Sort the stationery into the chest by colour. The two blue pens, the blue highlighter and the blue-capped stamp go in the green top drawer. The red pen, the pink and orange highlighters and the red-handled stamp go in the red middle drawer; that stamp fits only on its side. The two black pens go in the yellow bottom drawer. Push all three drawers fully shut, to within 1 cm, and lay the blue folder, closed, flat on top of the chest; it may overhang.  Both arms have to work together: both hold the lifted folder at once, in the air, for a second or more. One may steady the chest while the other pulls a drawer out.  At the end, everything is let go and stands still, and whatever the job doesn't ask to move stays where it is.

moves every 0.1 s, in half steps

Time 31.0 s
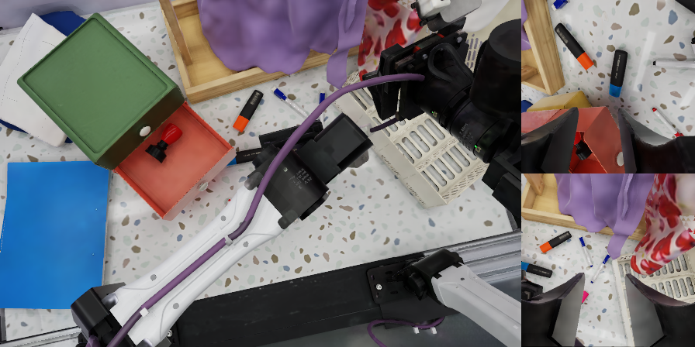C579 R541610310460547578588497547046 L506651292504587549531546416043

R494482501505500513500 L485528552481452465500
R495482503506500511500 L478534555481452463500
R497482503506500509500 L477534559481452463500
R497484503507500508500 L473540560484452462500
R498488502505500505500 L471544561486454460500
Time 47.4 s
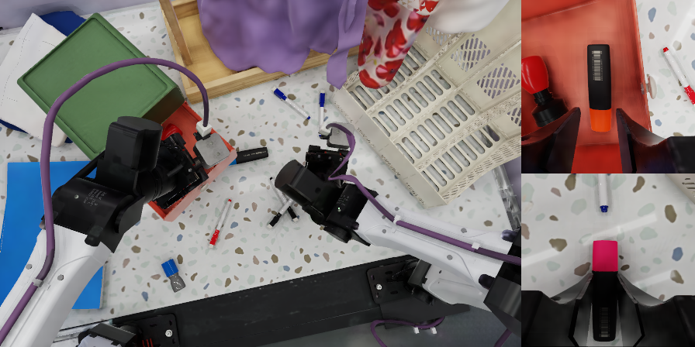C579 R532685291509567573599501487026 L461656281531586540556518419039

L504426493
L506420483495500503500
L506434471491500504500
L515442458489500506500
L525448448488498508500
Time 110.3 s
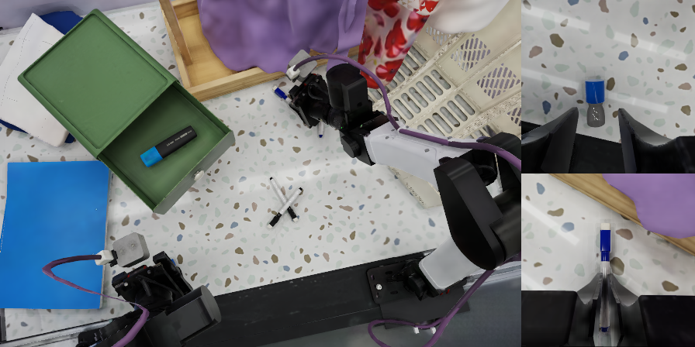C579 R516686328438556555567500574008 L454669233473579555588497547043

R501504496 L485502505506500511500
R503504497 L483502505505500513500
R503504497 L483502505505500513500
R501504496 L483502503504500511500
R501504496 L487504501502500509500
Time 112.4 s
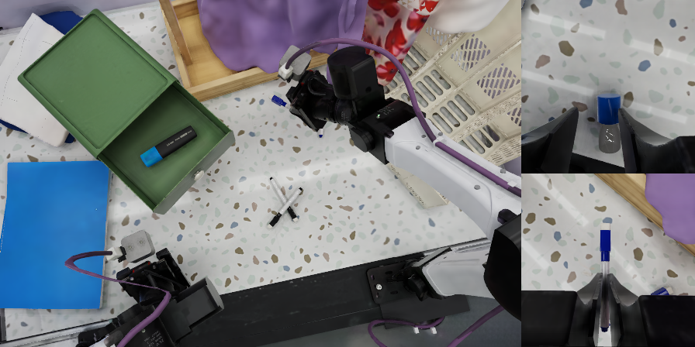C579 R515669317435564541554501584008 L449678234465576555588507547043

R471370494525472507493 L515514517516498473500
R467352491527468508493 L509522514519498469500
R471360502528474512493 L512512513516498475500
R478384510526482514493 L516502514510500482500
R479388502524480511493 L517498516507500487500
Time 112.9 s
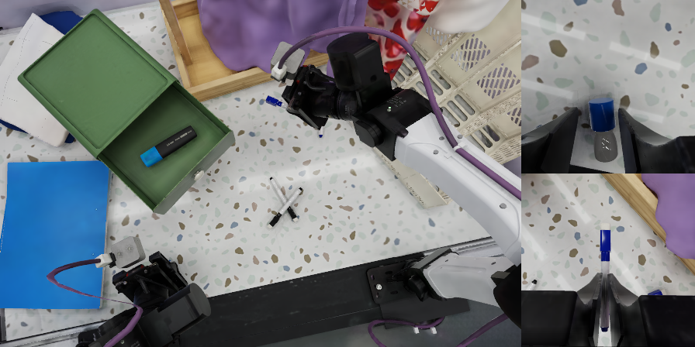C579 R512658313432565534543498590008 L449681234473575561587492548043

R475378493525474509493 L514502513506500489500
R468348489529468510493 L510504510507498487500
R468360495528474514493 L510502510504498489500
R474360488528472512493 L510500510504500491500
R475364482524472511493 L510498510504500493500
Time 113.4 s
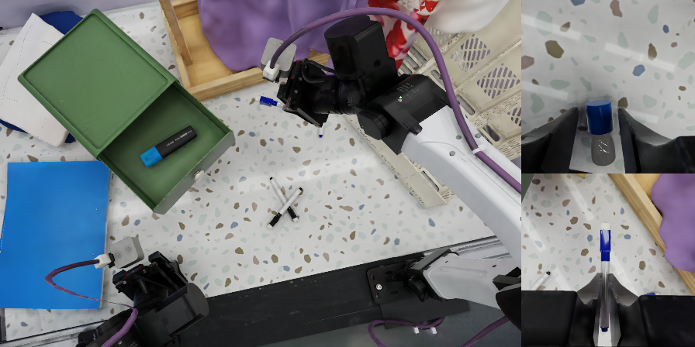C579 R510646309430566526530495595008 L449682235475575562587489548043

R472356478525468509493 L510498508502500492500
R463348474528462512493 L509502506498500500500
R458360469526460512493 L509506506492500507500
R448380465524456511493 L509510506489500514500
R440398467522452511493 L511510506486500517500
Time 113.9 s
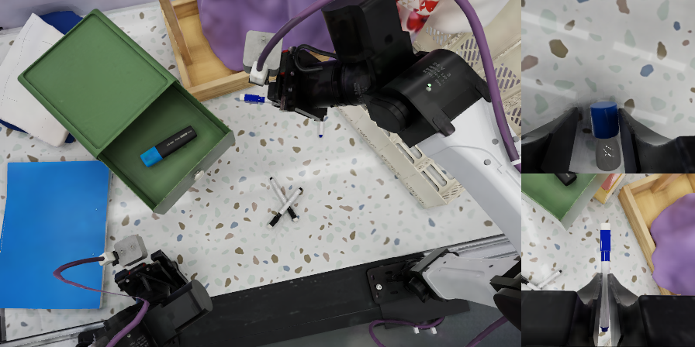C579 R503626303425564516510487599008 L448685234469575558587498549043

R427420468522450511493 L518498512494500507500
R420430471522450513493 L522492513
R414442474525450518493 L516492510501500494500
R409444477526450522493 L515492507501500494500
R406454482525452526493 L515492507501500494500
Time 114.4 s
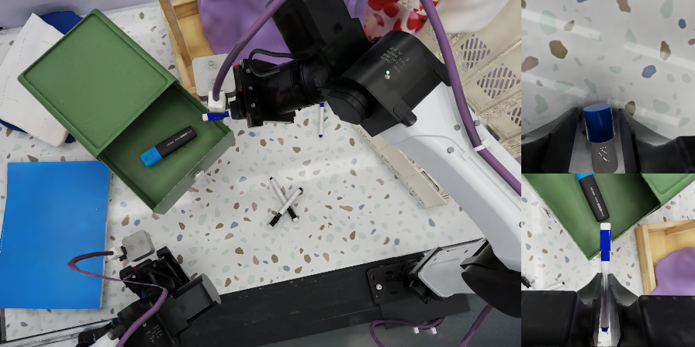C579 R491623296423564499485483597008 L448685235466575556587503549043

R401458487527454528493 L515492507501500494500
R400462491526456530493 L515492507
R397460493528456532493 L513494507
R394454498529456537493 L509496504
R390450499529456539493 L504500501
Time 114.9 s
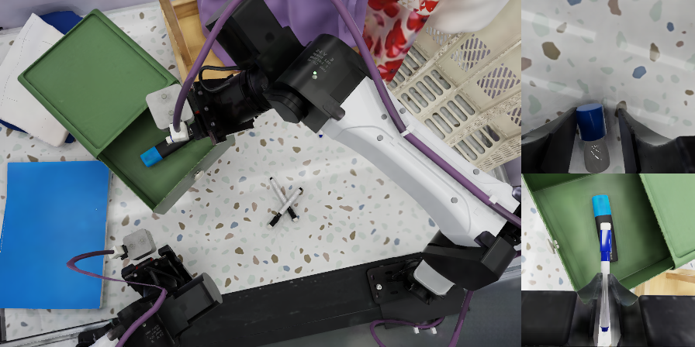C579 R473629291423561481460477589008 L450684236468575557587500549043

R392452500528456541493 L500502498498500500460
R392456498527458538493 L500502498498500500460
R411474497523466536493 L500502498498500500470
R425486498520474533493 L500502498498500500475
R451480500517482528493 L500502498498500500475
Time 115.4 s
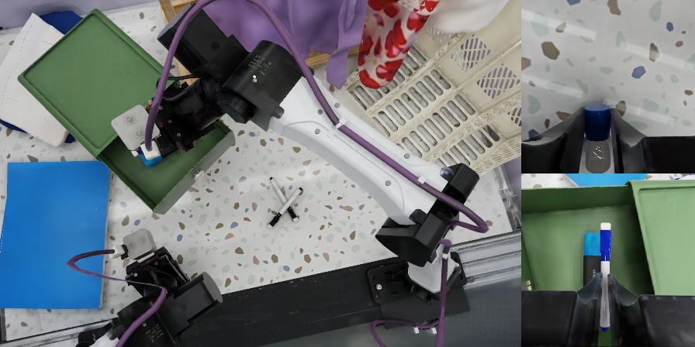C579 R459634289423557470446469578008 L450684236468575557587500549026

R458482507515488528493 L500502498498502500475
R459490512513492525493
R461500510511494525493
R463490511512494523493
R467480513511494525493
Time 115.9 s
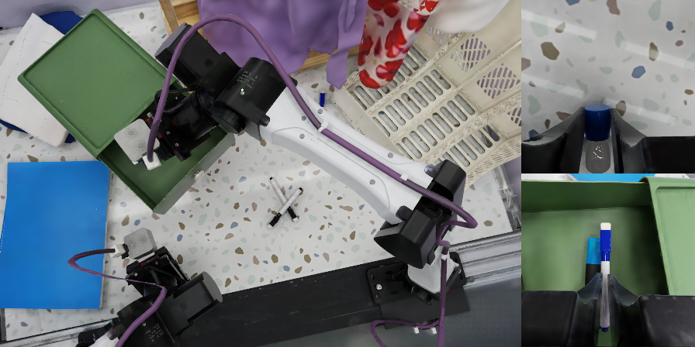C579 R456641288424556468444468576008 L450684236468576557588501548026

R468468516513496525493
R472474517511496525493
R475476513510496522493
R477474513510496522493
R481480510508496518493
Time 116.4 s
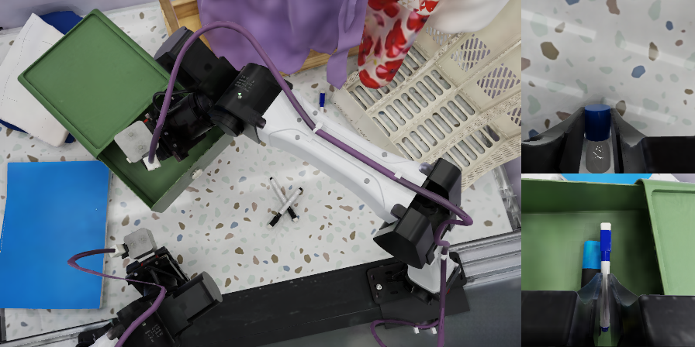C579 R453643289421553469445463575008 L450684236468576557588500548026

R484486509507496516493
R489486506505498513493
R491486504506498511493
R495486503504498509493
R500486502503498507493
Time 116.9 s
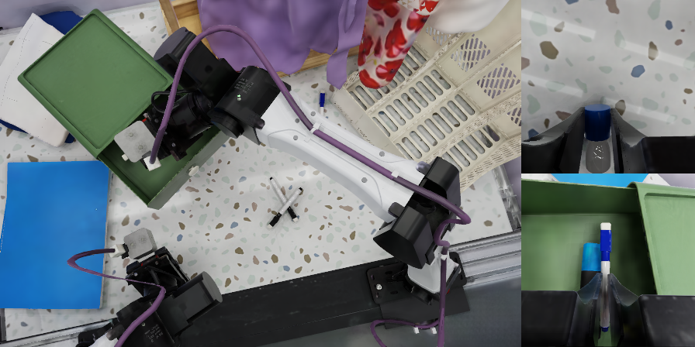C579 R452643290420551470446460574008 L450684236469576557588500548026

R500486500503498507493
R500486500503498507493
R500486500503498507493
R500486500
R500486500
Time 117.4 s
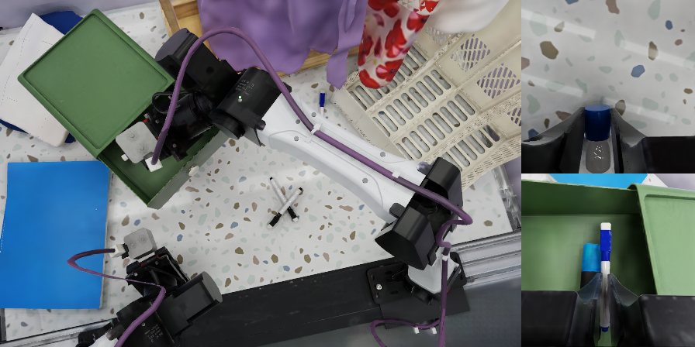C579 R451643290419550469447459574008 L450684236469576557588500548026

R500488500
R502488502
R502488502
R502488502
R502488502
R502488502
R501490504
R501490504
R499490504
R500490502
R500490502
R500490502
R500490502
R500492502
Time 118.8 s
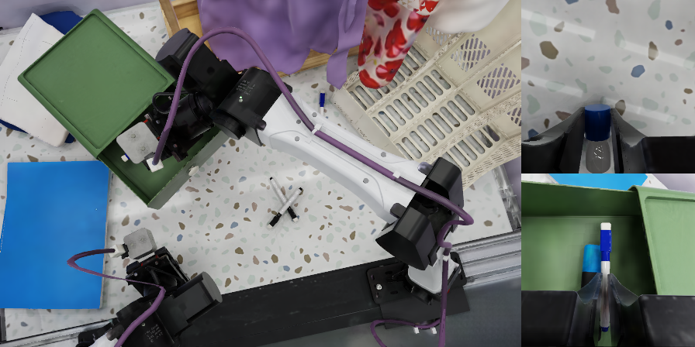C579 R452642290419550469446459574008 L450684236469576557588500548026

R500492502
R498494502
R498496502
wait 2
R498498500500500500514
R498498502500500500514
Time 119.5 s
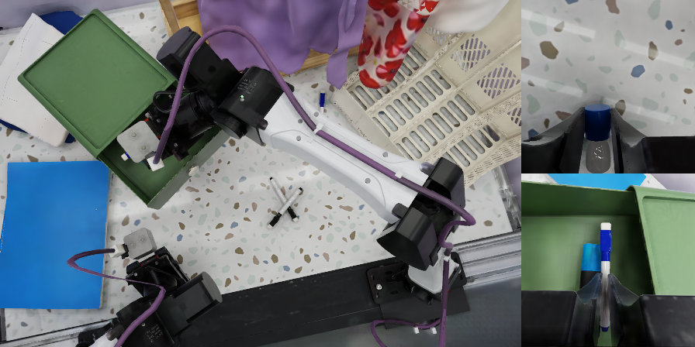C579 R452642290419549469447458574014 L450684236469576557588500548026

R498498500500500500512
hold
hold
hold
R498496502
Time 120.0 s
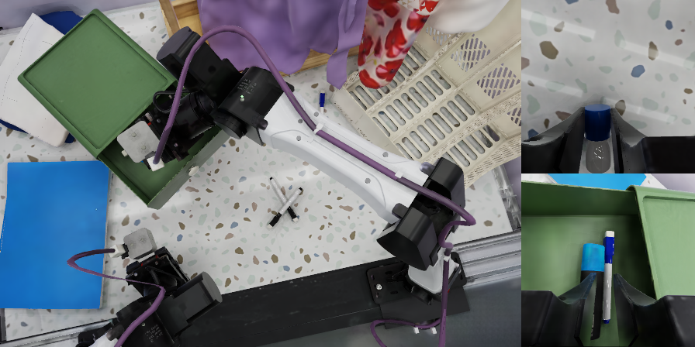C579 R452642290419549469447458574021 L450684236469576557588500548026

R498470502
R498446500
R508428502498504500500 L498492500
R518434504495506495500 L498482500
R522470501490508488500 L498480500
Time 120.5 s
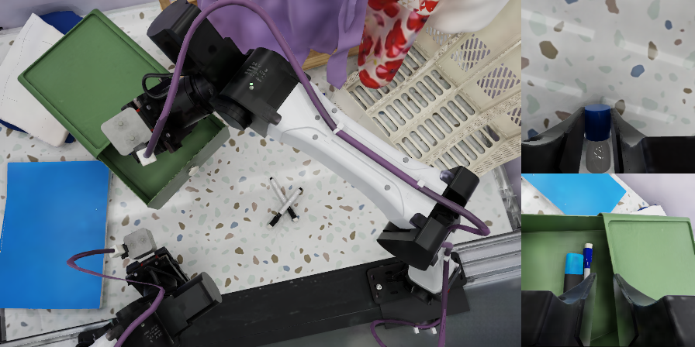C579 R452624290416546471449452572021 L450684236469576557588500548026

R539488508487516485500 L502452502
R550508515481522482500 L503422505502504500490
R553518519481526482500 L506410509504506501490
R561506523485528485500 L509398514506512501490
R561498521486530487500 L504398511503516507490
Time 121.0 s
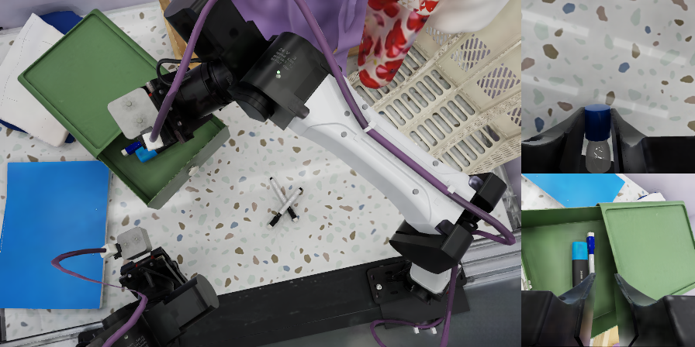C579 R460620292415548476455459579021 L452673237473577558589497546026

R561496523486530487500 L504392509502520509490
R541508517488524489500 L502414509502516509490
R541514519488524487500 L500416508502518509490
R545520520486526487500 L499412506500520508490
R554516524484530486500 L506394511503524507490
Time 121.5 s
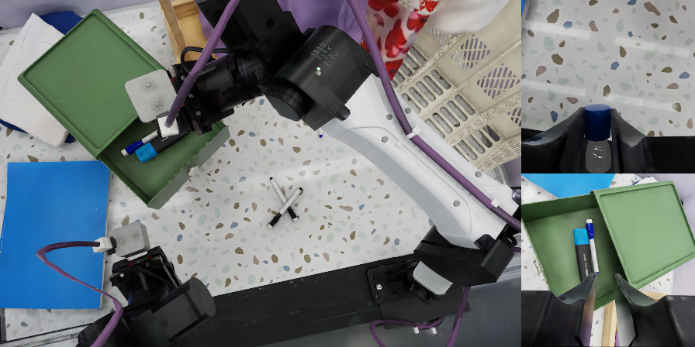C579 R466615293414548483462462584021 L454661237476577559593500537026

R543516519488524487500 L506412511505518505490
R546508522488526489500 L502414511503518505490
R548510523488526489500 L498414508502518509490
R555512522486530487500 L506394511503522507490
R543516517488524487500 L506414511505516505490
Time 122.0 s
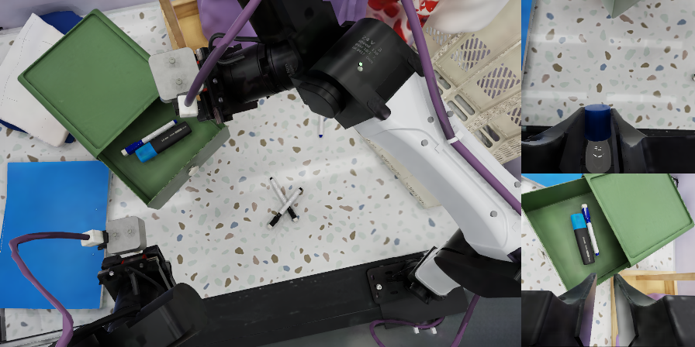C579 R476611296413550493473467590021 L457644240485576563597498525026

R547516518486528489500 L503418515503520507490
R550522523484532488500 L499420516500524508490
R560524527482536488500 L505402524503528507490
R569524531482544488500 L509396535505534503490
R580526535482552490500 L510400541503542505490
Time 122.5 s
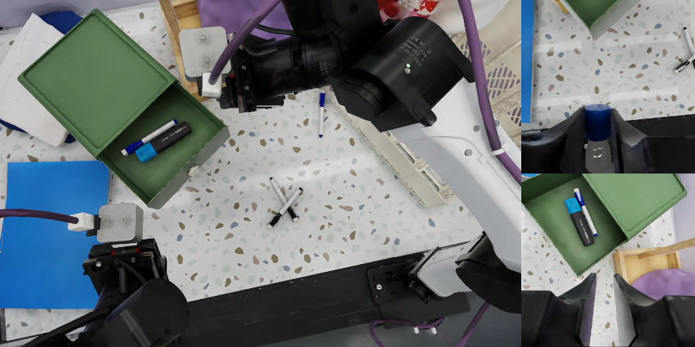C579 R486609299415552504488473595021 L459630244493576564599500511026

R561532529484542490500 L506430532503534507490
R557538532485546495500 L511434543503540505490
R553542540486550497500 L516436552505548503490
R558562543484558497500 L517430575506554499490
R559558549485562501500 L522426589511562496490
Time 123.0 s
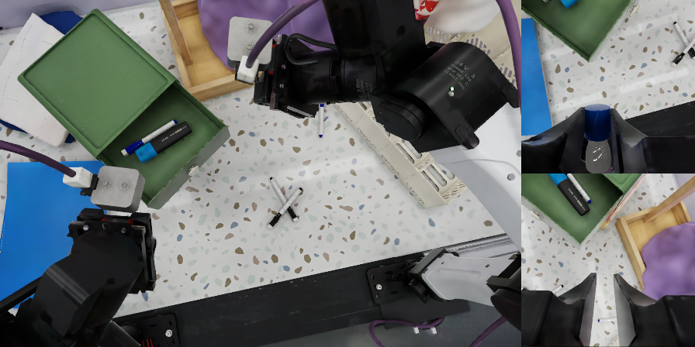C579 R499614300420556519512483598021 L457621252504580561600502490026

R556560555491564504500 L530438592511568496490
R552564556492566507500 L531444594513572495490
R546574555492566509500 L530450598513572495490
R542580554494568509500 L530452600516572493490
R539582555496568511500 L529452602518572492490
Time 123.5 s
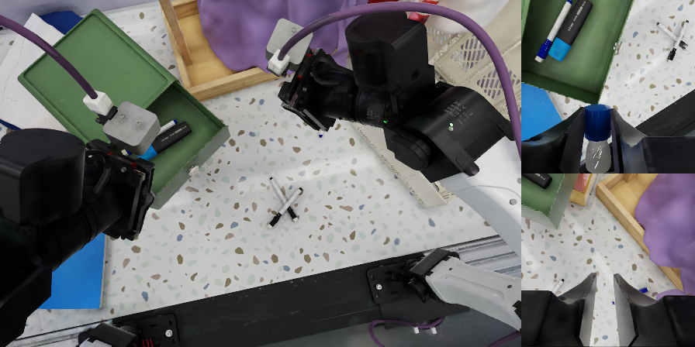C579 R509627304430558541544490589021 L458618269525582552591500458026

R539582555498568512500 L528454600518572492490
R539580555499568514500 L524454597518572492490
R540580553499570514500 L523456593516570493490
R542578552499570514500 L520480572511564494490
R543578550499570512500 L517502553509558496490
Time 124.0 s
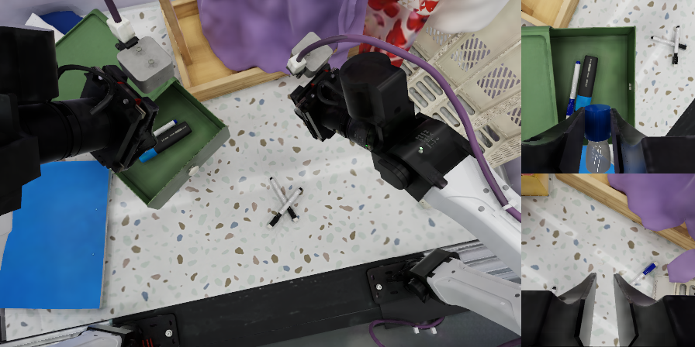C579 R517643309446560559572497570021 L460617289545579542570498429026

R543578546501570513504 L515530517507542495490
R546582544501570513500 L513540499509528494490
R545586540499570512500 L512548490511516494490
R545590538499570512500 L509540494518510494490
R545596538498568510500 L509520506524506491490
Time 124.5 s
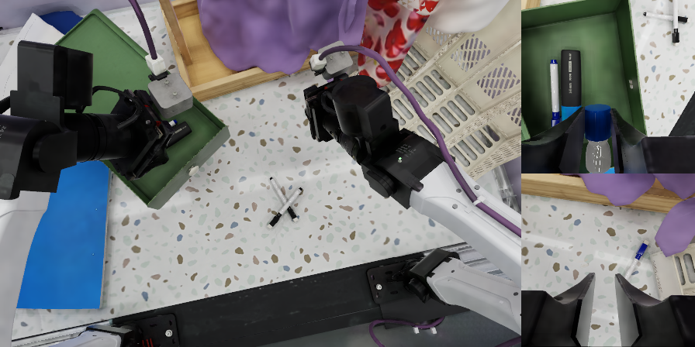C579 R524656313466559573591503540024 L460634285549582529560492420026

R544598532496562507500 L511510515526504491490
R539582527499554506500 L510502521526504491490
R536568522501546504500 L510494522524504493490
R533560519501542504500 L510486522522504492490
R531558517502538502500 L510478521522502492490
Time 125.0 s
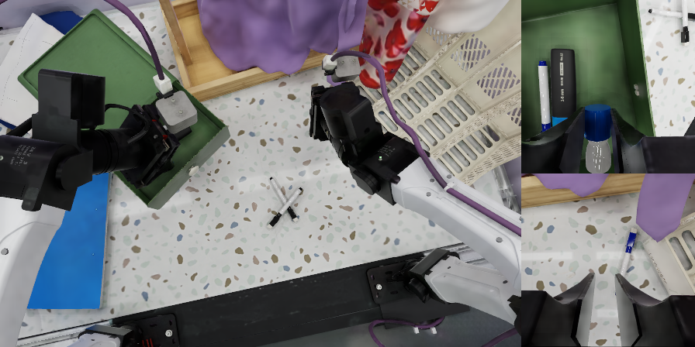C579 R529665317481560578598508517024 L460642285550581531560494420026

R532560513500534500500 L508476518520502492490
R533556509498530498500 L507474514518502494490
R531554509499526496500 L507472514516502493490
R529548506501522496500 L507472514516502493490
R529548506501522496500 L508474512516502493490
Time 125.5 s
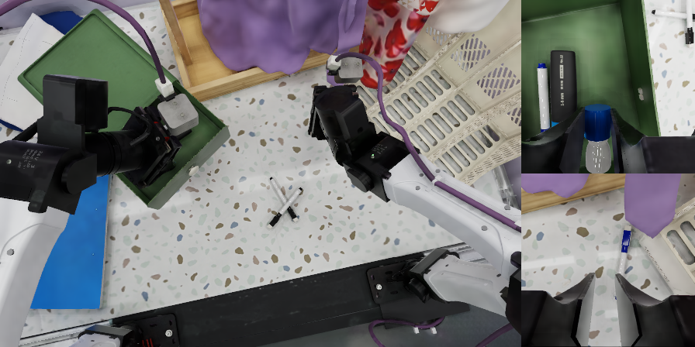C579 R530669318487561579599510508024 L460644285550580532559496420026

R532550505499524496500 L508476512516502493490
R531550507499524494500 L508476512516502493490
R530546504499520494500 L507470514516502493490
R528540504499518494500 L507468514514502493490
R526534503501516494500 L507466514513502495490
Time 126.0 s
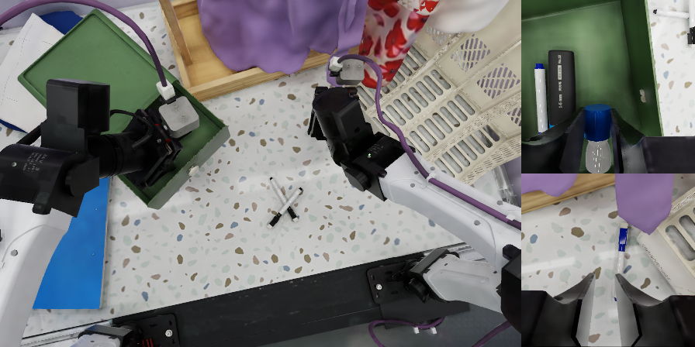C579 R531671318490561578599511504024 L460645285550580533559496420026

R526534503502514492500 L508466512513502495490
R526534503502514492500 L508466512513502495490
R526534503502512492500 L508466512513502495490
R524532501499512494500 L508468512511502494490
R518520502501508496500 L506472509511502494490
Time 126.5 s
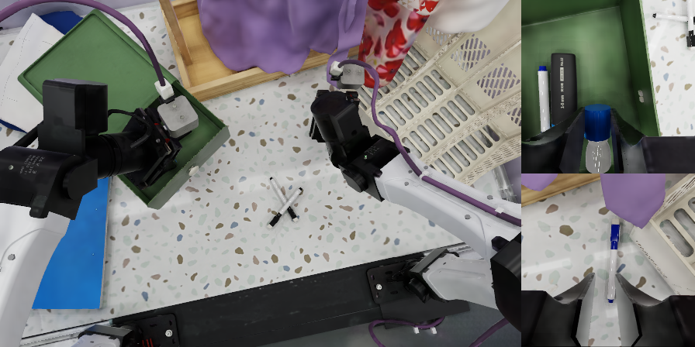C579 R533676318495562579600509499024 L461644286551578535559497419026

R509504504 L504478509509502496490
R503496503 L502484509507500497490
R500498500 L499490506
L499496506
L498500502
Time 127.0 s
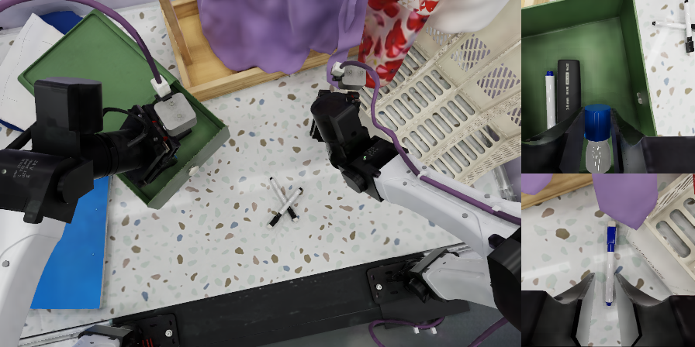C579 R534676319497560580600509498024 L462641287553576537559499419026

hold
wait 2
R501516506495502497500 L500502500498500502515
R503532515491504494500 L500502500498500502515
R502544519488506491500 L498474500498500502514
R499540522490506492500 L499454496
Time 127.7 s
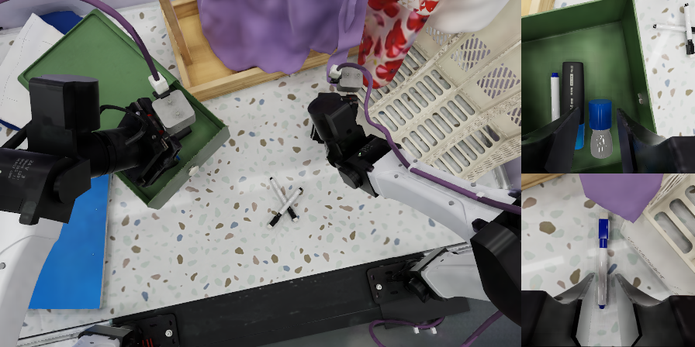C579 R536683319501565576600504495024 L462638288553575539559501419040

R491516525495504495500 L496432489498502502500
R491500523 L492432478495504505500
R490494518 L490454469489506506500
R492492517 L483464454492510510500
R493490515 L475474444495514513500
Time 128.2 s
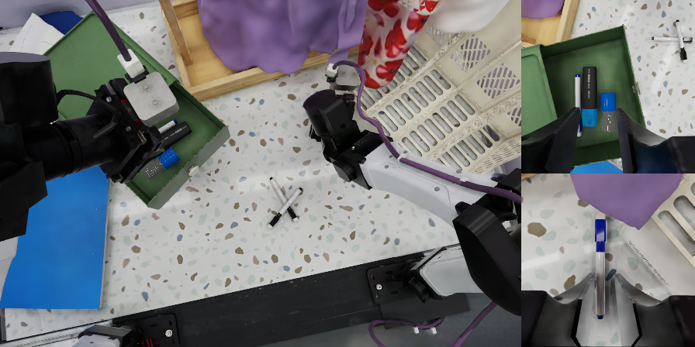C579 R536686320503567574600502494024 L461619287554572544556509418040

R492492517500502500500 L470476430499520516500
R490494516 L465460423509524516500
R490498516498502498500 L468444418517526518500
R491500512 L473442415521528519500
R494502511 L484458413520532523500
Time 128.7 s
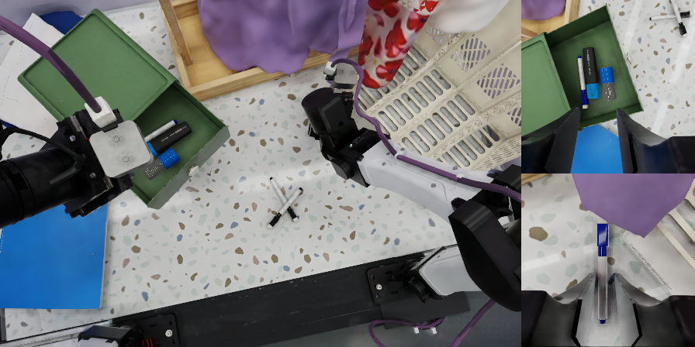C579 R535686321503566575600502494024 L455608275552571547544524414040

R494504507 L492478412519534528500
R494504507 L511514419515532536500
R494504507 L526542424514530542500
R497504505 L540574439507524546500
R495504505 L536584465509514547500
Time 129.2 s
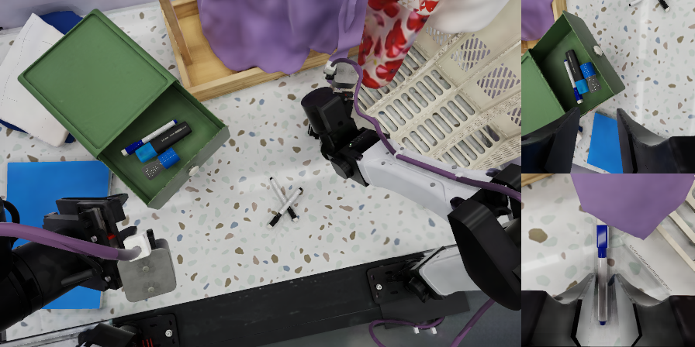C579 R535686321504566575600502493024 L461607258551574545517542411040

R495504505 L535586489511504545500
R495504503 L535588499511496543500
R498504500 L536580502514494540500
R501504496 L536576502516492538500
R501504494 L535572499519492537500
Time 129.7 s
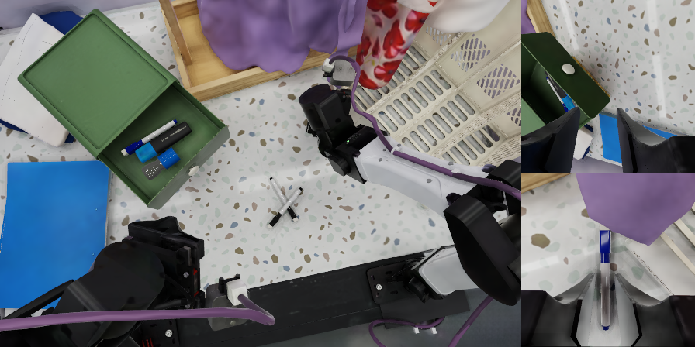C579 R535686323505566575600502492024 L472622252538582543496548413040

R501504494 L531566500517490534500
R501504494 L522554505517488528500
R501504496496498499476 L516550510513488525500
R501504496496498499476 L512548509511488525500
R499504496496498499485 L511546504510492522500
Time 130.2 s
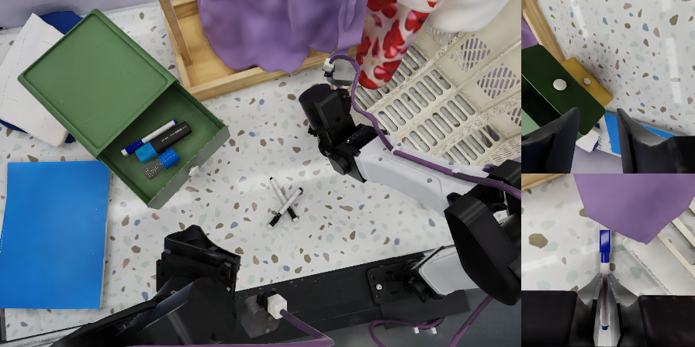C579 R535686322505567574600501492008 L478629249529582549488553416040

R497502495498498502493 L512542502510492522500
R497504495498498502493 L505540503508492520500
R497502495498498502493 L505536503508492518500
R497502495 L501538504506494518500
R499502496 L502536502506494518500
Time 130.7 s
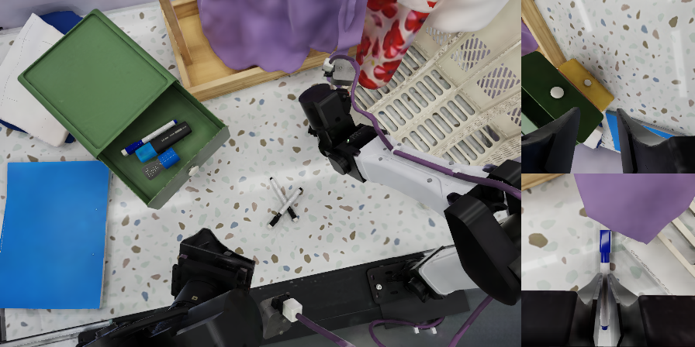C579 R535686322505567574600501492008 L481632248526582551485555418040

L504536501506496520500
L502532502506494518500
L497530503505494515500
L491526506505492513500
L491524506505494513500
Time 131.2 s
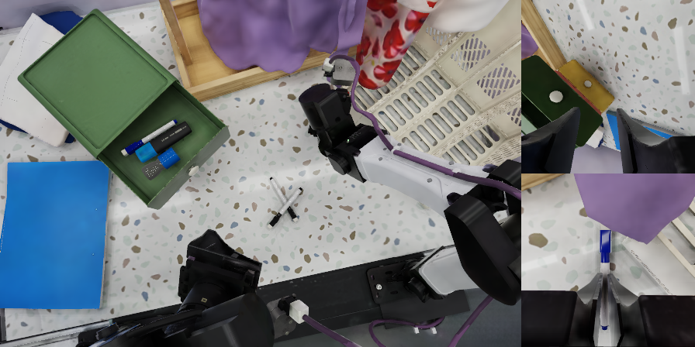C579 R535686322505567574600501492008 L482633248524582551484555418040

L491524506503494513500
L491524504503494513500
L491520504503496513500
L493514503502496509500
L496504501
